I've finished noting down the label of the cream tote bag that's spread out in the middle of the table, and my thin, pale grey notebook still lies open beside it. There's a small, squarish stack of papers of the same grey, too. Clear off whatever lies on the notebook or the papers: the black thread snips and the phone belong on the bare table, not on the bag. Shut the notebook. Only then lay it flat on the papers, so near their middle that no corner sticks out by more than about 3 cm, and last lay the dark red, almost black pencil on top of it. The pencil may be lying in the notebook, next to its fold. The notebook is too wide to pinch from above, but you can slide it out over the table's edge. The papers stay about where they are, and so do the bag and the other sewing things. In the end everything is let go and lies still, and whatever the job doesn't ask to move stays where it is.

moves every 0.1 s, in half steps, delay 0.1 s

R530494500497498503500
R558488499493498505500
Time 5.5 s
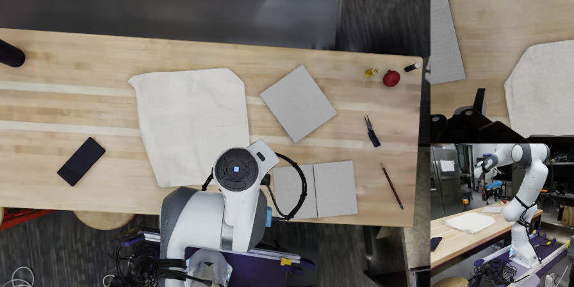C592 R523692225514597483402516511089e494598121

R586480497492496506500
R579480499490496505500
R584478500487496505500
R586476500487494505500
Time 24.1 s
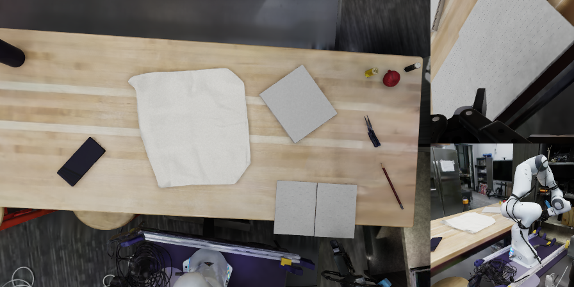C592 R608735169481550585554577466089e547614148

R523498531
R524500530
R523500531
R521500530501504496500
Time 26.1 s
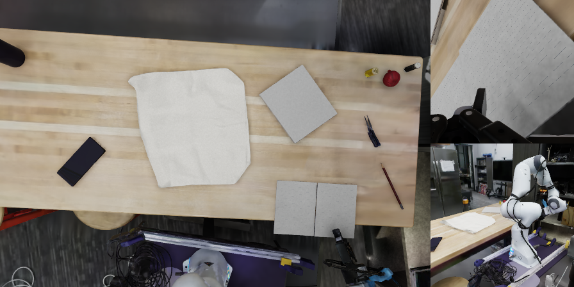C592 R610735177484550585554577465089e546614151

hold
hold
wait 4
R495488506501498499483
R491474510501496499483
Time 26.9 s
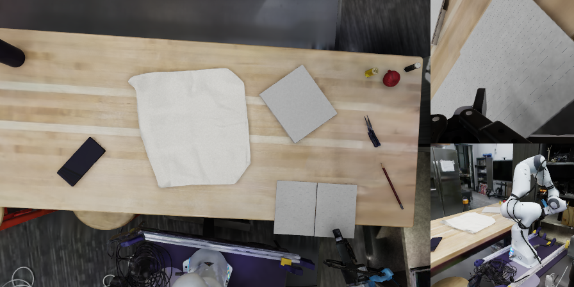C592 R610735177484550585554577465087e545614151

R485454511504492490476
R478440507503486481486
R467432497506480470490
R460430491507474460500
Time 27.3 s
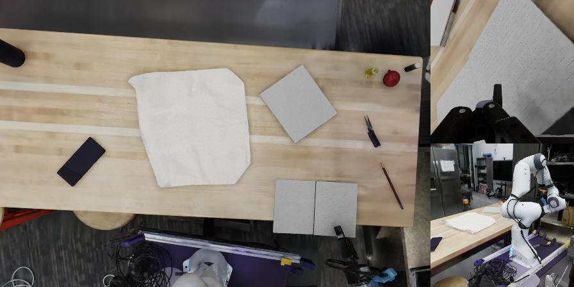C592 R610730179484549586558575468061e542611150

R454438488508470453500
R450446487507470450500
R448454488509468449500
R446458489509468449500
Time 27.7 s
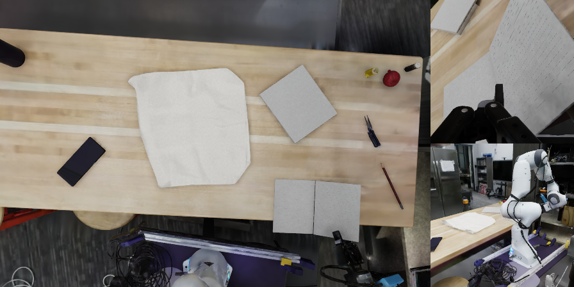C592 R605721178484549586576562479059e533605144

R443466489506468449495
R440470489504468447495
R439472490504466447495
R437472492504466447500
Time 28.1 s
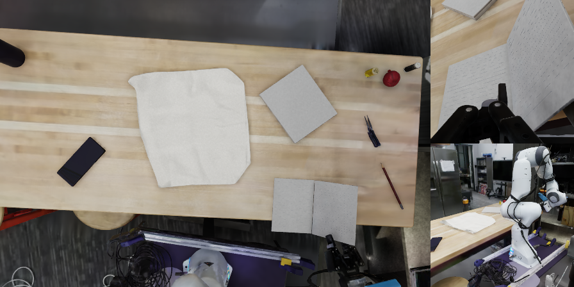C592 R598716177484550585590543493053e523601137

R447478493504466447500
R456484495504466447500
R464490498504466447500
R469494496503464449500
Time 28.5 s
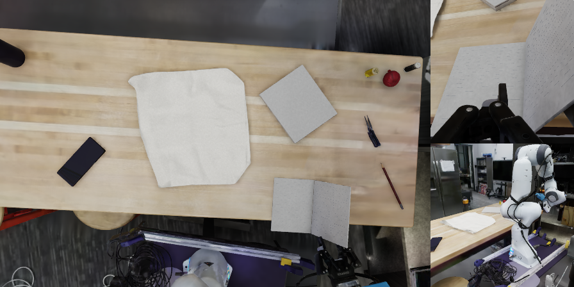C592 R592714177483551584598520507053e515599131

R472498499503464449500
R470500500502462450500
R469502504502462450500
R469504507502462450500
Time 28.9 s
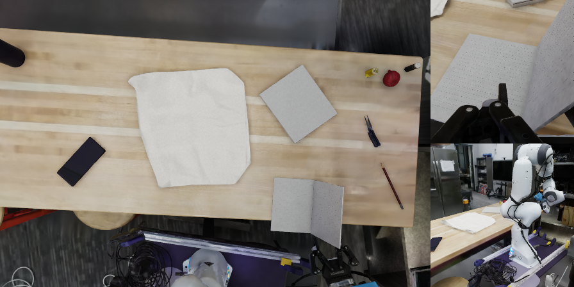C592 R588713178482552583597497523053e510598128

R469504510500462449500
R468506511500462449500
R468506511499460450504
R467508510499460450500
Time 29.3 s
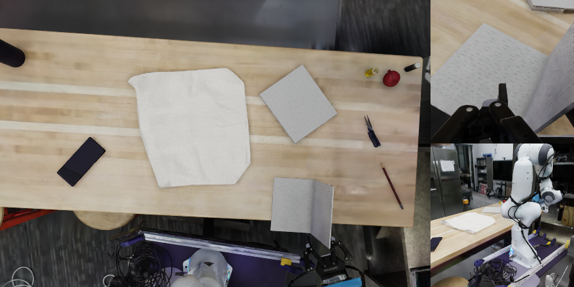C592 R583714181481555581589475538053e506598125

R465512506499460450506
R463516505499460450500
R460518502500458452500
R460518502500458452500
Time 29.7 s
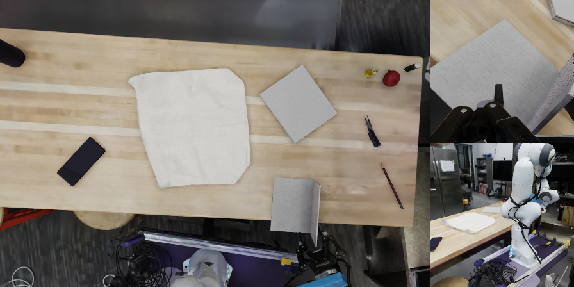C592 R578717183479558578574457552060e502598122

R463520502500458452500
R465522500500458452500
R469522499500458452505
R470524497500458452505
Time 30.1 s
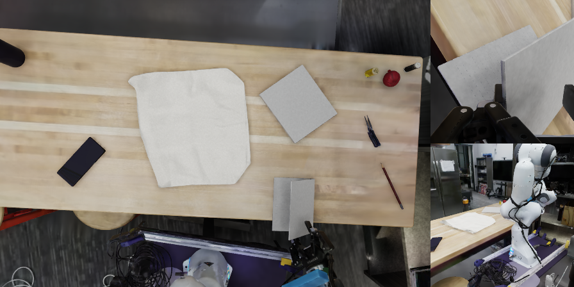C592 R572720184477562575553443563060e499598120

R472524499500456452505
R472524499500456452500
R480516487500456452500
R485506475502456453500
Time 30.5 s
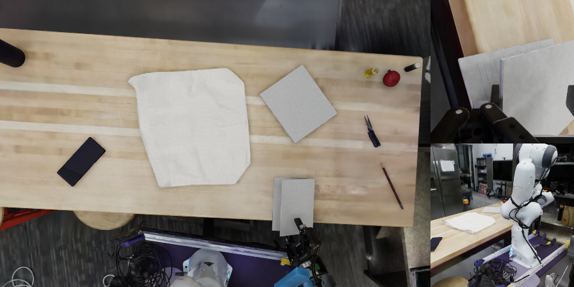C592 R567724184476565572527433569065e497599117

R493496464505458453500
R498492458505462456500
R504490460505472464500
R509492460507478471500
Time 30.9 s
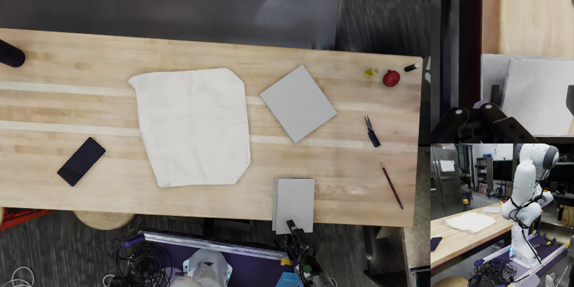C592 R564725182476569569501429571065e494599114

R509494463505482477500e481502497
R511496461505484480500
R511496461505484483500
R508496461503484484500
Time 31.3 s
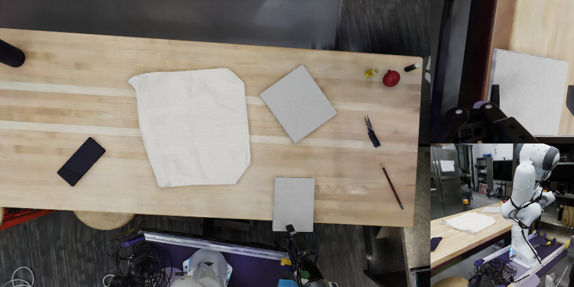C592 R564725179478569569490428568065e492600113

R507496463505482486500
R505494467504486490500
R506494473502488491500
R507492477501490493500
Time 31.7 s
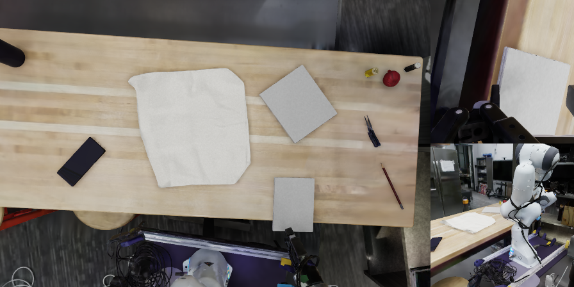C592 R565725176478568570483427566065e491600112

R506492478501492496500
R507492480501492496500
R507492480501492496500
R509492481501494496500
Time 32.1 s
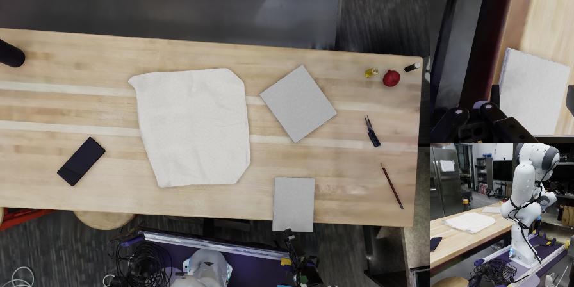C592 R564725176478568569481427566065e491600112

R508494488
R505498494
hold
hold
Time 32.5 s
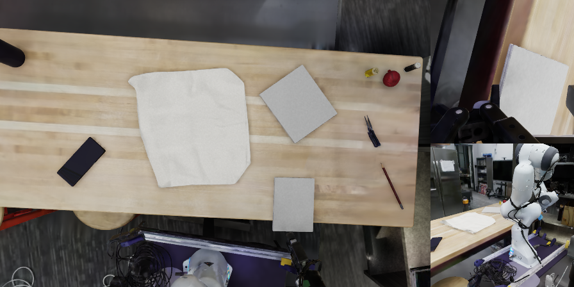C592 R566724174478568570478427565065e491600112

R500504500
R500504500
R500504500
R500504500
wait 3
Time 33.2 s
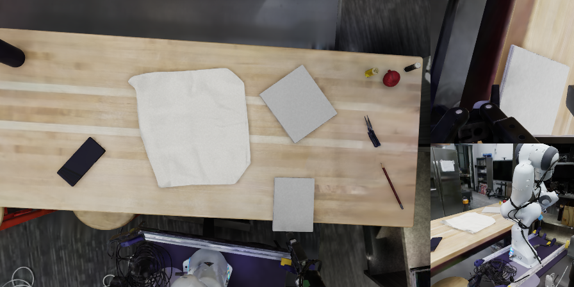C592 R565724173477568569479427565065e491600113

hold
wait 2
R513502498507504507500
R526506492515508516500
R539510487522514520500
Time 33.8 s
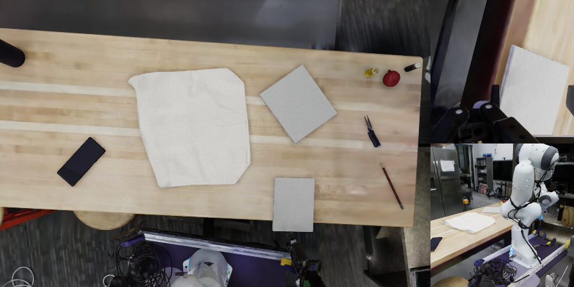C592 R566724173476567570480426564065e493600114

R550516483524516524500
R554524482524516524500
R559530483523514526500
R556548489524512519500
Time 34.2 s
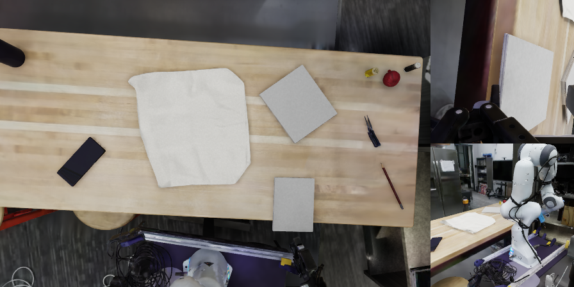C592 R570723171475552581494415553065e507599122

R552566496522510512500
R542578511517508505500
R529580521516506501500
R518562519510506501500
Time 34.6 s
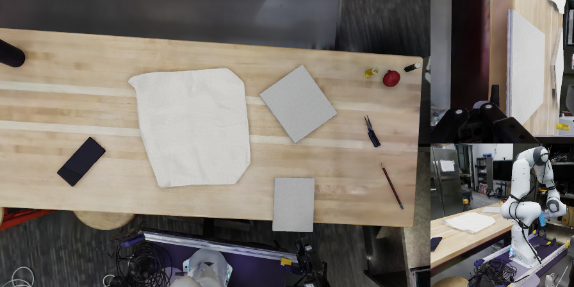C592 R576728172476540588501409541065e529603142

R513540525506504500500
R510518528503506500500
R510504533504506498500
R509498529504508498500
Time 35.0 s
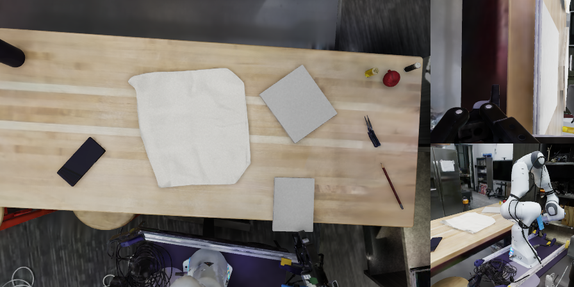C592 R577735175475538589501408540065e538609151

R506498529503508500500
R504498528503506500500
R502498531501506499500
R500498533500506500500
